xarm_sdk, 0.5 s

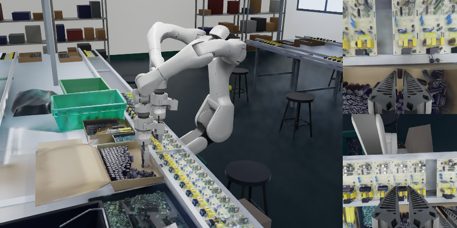R 400 145 80, 4 2 -100, 2 100 2, 34. L 518 301 29, 0 0 -100, 2 100 0, 26. Camera 906 1753 826, -32 -88 -34, -94 34 0
right.set_servo_cartesian([399.5, 145.2, 80.5, 178.7, 2.1, 178.9])
right.set_gripper_position(241)
left.set_servo_cartesian([517.8, 300.9, 29.3, -179.8, 0.0, 178.8])
left.set_gripper_position(184)

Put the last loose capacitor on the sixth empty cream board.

right.set_servo_cartesian([399.9, 144.6, 80.5, 178.8, 2.1, 178.8])
right.set_gripper_position(209)
left.set_servo_cartesian([516.8, 300.1, 25.7, -179.8, 0.0, 178.7])
left.set_gripper_position(84)
